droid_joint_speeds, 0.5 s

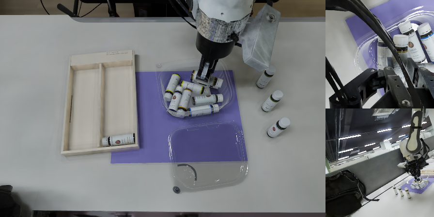R joints -26 28 26 -132 -25 155 131, 512 23 70, -1 1 -100, 92 -38 -2, 22. Camera 836 -81 553, -44 0 -90, 1 100 -1

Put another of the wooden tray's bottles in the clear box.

[0.05, 0.06, -0.07, 0.00, -0.06, 0.07, 0.04, 1.00]
